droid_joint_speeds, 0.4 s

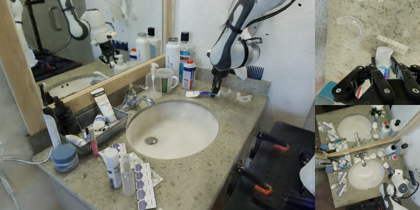R joints -32 30 0 -132 -1 177 -58, 489 -306 26, 21 -13 -97, -40 89 -21, 35. Camera 112 573 503, 55 -66 -51, -77 -64 -1

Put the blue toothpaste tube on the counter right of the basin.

[0.00, 0.00, 0.00, 0.00, 0.00, 0.00, 0.00, 0.94]
